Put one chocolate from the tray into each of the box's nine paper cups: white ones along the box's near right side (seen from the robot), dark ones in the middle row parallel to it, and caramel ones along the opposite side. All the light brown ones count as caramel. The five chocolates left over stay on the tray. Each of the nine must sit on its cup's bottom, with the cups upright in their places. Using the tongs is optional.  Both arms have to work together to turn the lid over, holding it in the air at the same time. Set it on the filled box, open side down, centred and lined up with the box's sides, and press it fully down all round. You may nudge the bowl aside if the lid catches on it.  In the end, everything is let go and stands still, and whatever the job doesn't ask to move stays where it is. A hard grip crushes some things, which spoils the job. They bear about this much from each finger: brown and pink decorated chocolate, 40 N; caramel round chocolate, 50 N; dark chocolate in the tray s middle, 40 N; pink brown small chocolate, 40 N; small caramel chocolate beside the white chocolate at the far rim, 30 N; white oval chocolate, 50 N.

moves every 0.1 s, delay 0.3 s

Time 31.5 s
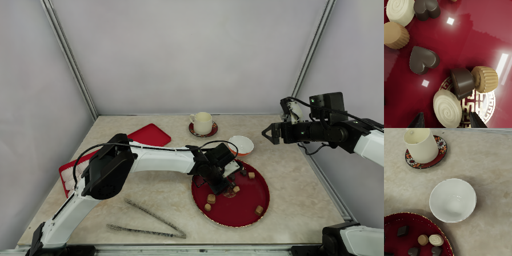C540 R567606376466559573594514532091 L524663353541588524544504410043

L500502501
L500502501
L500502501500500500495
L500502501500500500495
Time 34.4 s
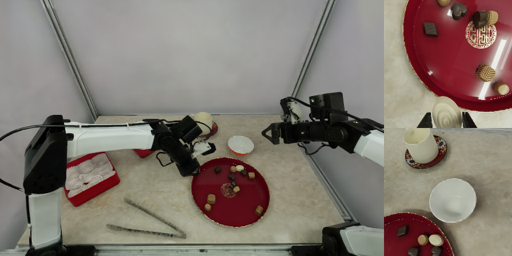C540 R567606376466559573594514532091 L493640354537591520542503409028

L425494500502513496500
L423497497501513497500
L421499493500514498500
L421500489499515498500
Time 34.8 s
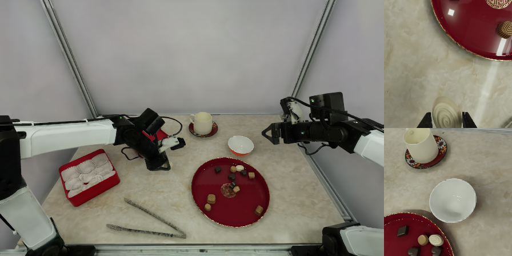C540 R567606376466559573594514532091 L467637358541589520538504408028

L421502486498516499500
L423503484497516499500
L430508481497516498500
L439512479496516498500
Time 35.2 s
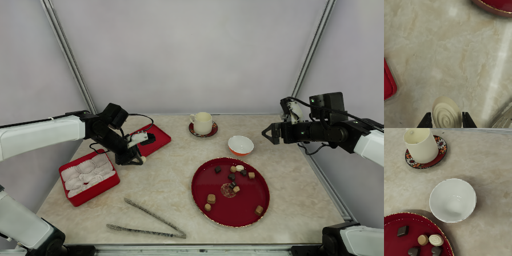C540 R567606376466559573594514532091 L441635363542588521534506406028

L455517479496516497500
L466524480495515496500
L480523482496512495500
L488519483496510495500
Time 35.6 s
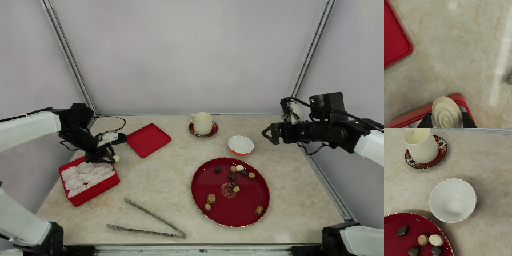C540 R567606376466559573594514532091 L416636365542589519528508404028

L498512483497507495500
L504508484496505495500
L507507484495503495500
L507506484495502495500
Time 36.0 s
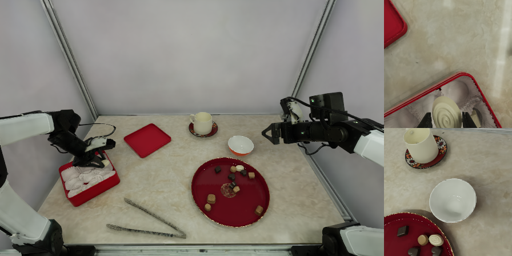C540 R567606376466559573594514532091 L406642364542589516520508402028

L507506484494502495500
L507506484494501494500
L506505487495501495500
L504503490496500496500
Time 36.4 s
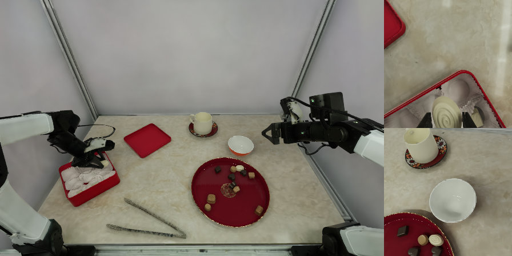C540 R567606376466559573594514532091 L406642364543589516517509402028

L502501494497500498500
L501500496
L500500498
hold
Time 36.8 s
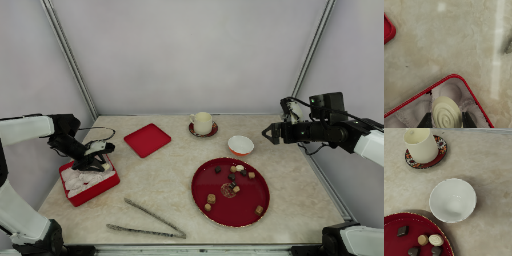C540 R567606376466559573594514532091 L407644361547588512517505402028

hold
hold
hold
L499507501
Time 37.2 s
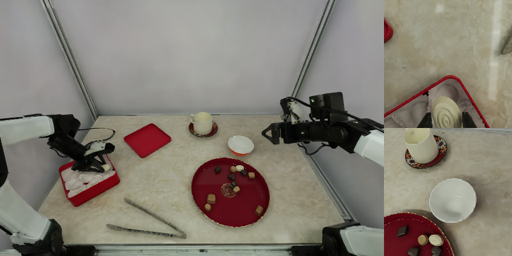C540 R567606376466559573594514532091 L408644360547587511517503401028

L499515501
L498524501
L498530504
L497529508504500501500
L497527511506500501500
L498520512507500501500
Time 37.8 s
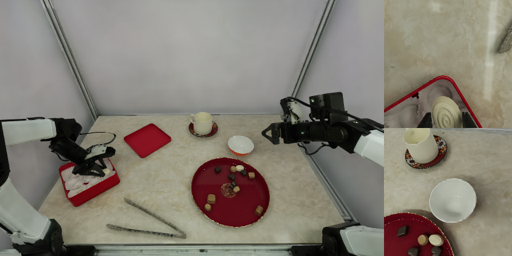C540 R567606376466559573594514532091 L408648358548587507517498401028

L498515512506500501500
L498509512506501501500
L499506511505501501500
L499504509505501501500
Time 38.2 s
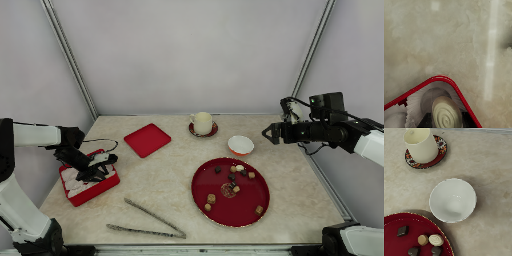C540 R567606376466559573594514532091 L407657358548587507517498402028

L499503507504500501500
L499502506504500501514
L499501505503500501505
L499500505503500501500
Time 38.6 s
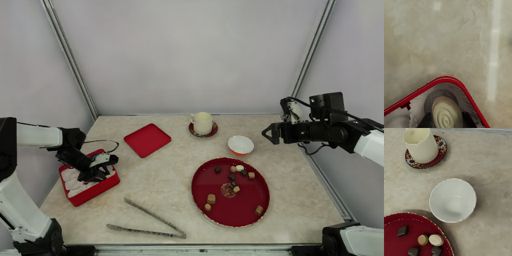C540 R567606376466559573594514532091 L407659359548587509517500401028

L499500505503500501495
L499500504
L500500503
L500500502
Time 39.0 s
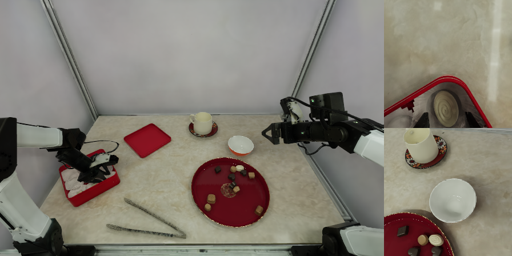C540 R567606376466559573594514532091 L407659359548587509517501401033

L500487502
L500475501
L500458501
L499442503
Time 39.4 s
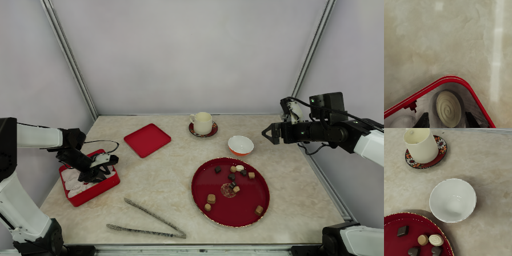C540 R567606376466559573594514532091 L407659360548587510517502401033

L504439501
L509445495
L521462485496497502500
L532473481495495503500
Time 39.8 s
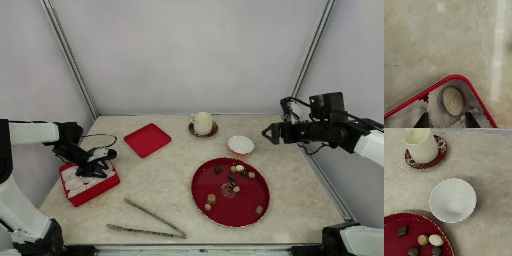C540 R567606376466559573594514532091 L407650362547587513517505402033

L548482478495490506500
L557489476495486508500
L565497474494481510505
L568499479495477511505
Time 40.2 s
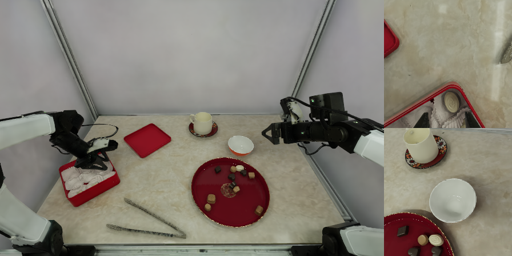C540 R567606376466559573594514532091 L414639360546588513517506402033

L569499484497473512500
L569498487498471512500
L571495491499469511500
L574493496501469510500
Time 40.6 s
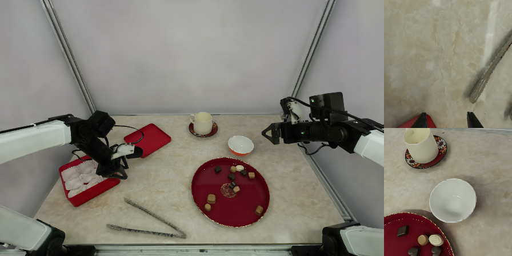C540 R567606376466559573594514532091 L437637348538592508521501402037

L576491495501469510500
L575491492500470510500
L574497488499471510500
L571503484498472511500
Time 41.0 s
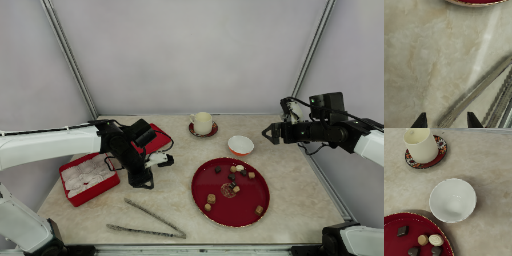C540 R567606376466559573594514532091 L461638340524597509536500407037

L562514483497475511500
L555522484497477511500
L541526488498480510500
L533526492499483509500
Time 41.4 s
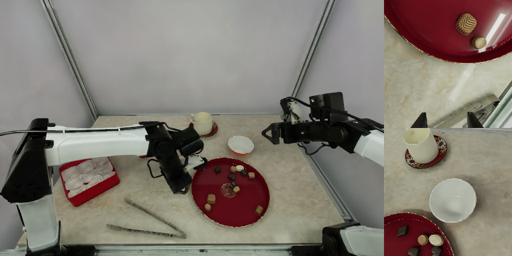C540 R567606376466559573594514532091 L488639335515599509553499415037

L522519495501487507500
L516511498502490505500
L507503500503493503500
L503497501504495502500
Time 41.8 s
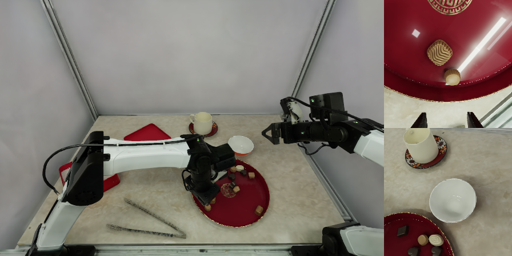C540 R567606376466559573594514532091 L504649330506600504566500425037

L500495502504497502500
L500495502504498502500
L501494502504499501500
L501495502505499501500
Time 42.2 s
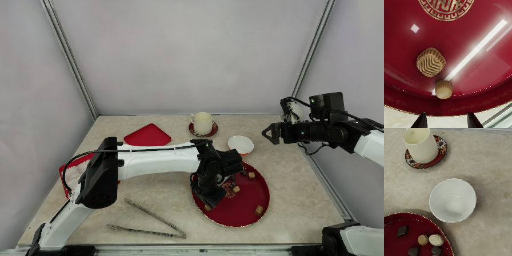C540 R567606376466559573594514532091 L507652329503600503570500429037

L501496502504499501500
L501498501503499501500
hold
L499501502
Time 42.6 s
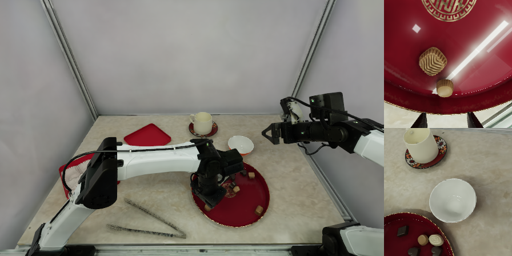C540 R567606376466559573594514532091 L507651329503600505571502429037

L498502501
L499502500
hold
hold
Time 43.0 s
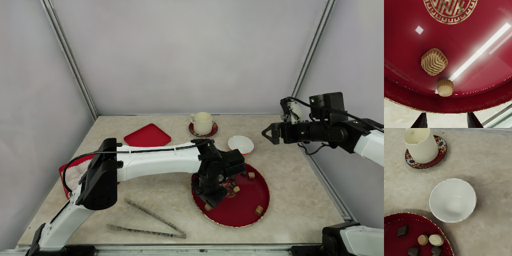C540 R567606376466559573594514532091 L508650329502600508571504430037

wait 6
L498501500
L499501500
hold
hold
hold
hold
hold
L498506501
L496513502
L496521502
L501521503500501498500
L508516506501501495500
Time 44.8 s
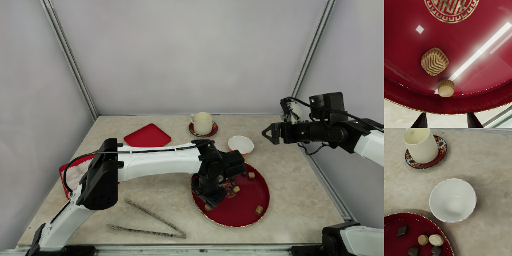C540 R567606376466559573594514532091 L507652329500600507571505430037

L510514507502501494500
L509511507502501495500
L508510506501501496500
L508505506501501496500
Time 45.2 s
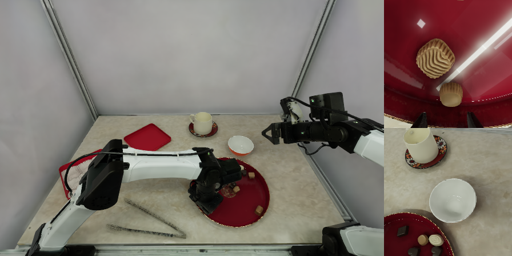C540 R567606376466559573594514532091 L504659328497600506571506430037

L506505505501501497500
L505503505501501497500
L504503505501501497500
L504502505501501498495
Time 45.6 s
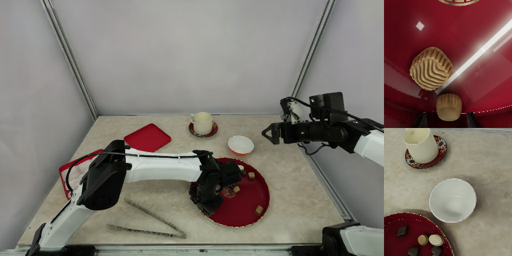C540 R567606376466559573594514532091 L505661329499600506571505430037

L504501504501501498495
L504500505501501498494
L504499505501501497494
L504499504501501498494
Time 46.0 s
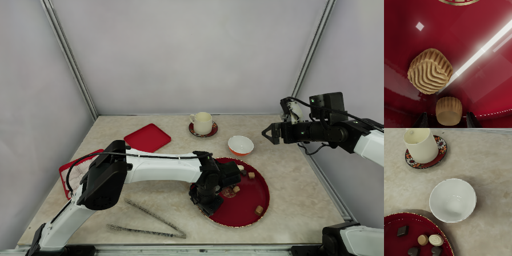C540 R567606376466559573594514532091 L505662329499600506571505430035

L503499503500501498494
L502499501500501499494
L501499500500501499494
L501499500500500500494
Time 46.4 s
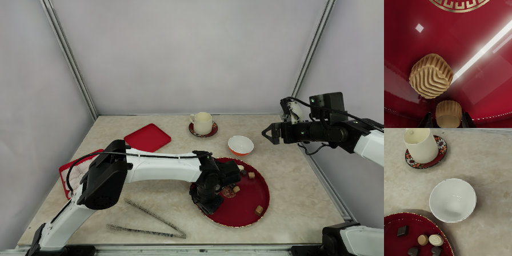C540 R567606376466559573594514532091 L506662330501600507571504429026

L500499500500500500495
L500499499500500500495
L500488499500500500507
L500477499
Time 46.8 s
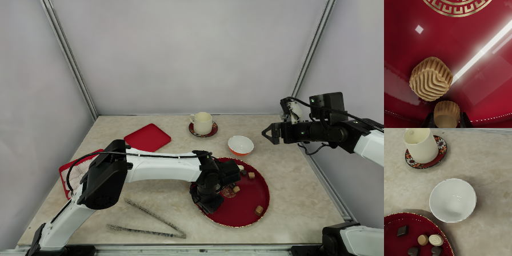C540 R567606376466559573594514532091 L506662330502600507570504429023

L499460498
L500444498
L495437499500499499500
L488435499500498500500
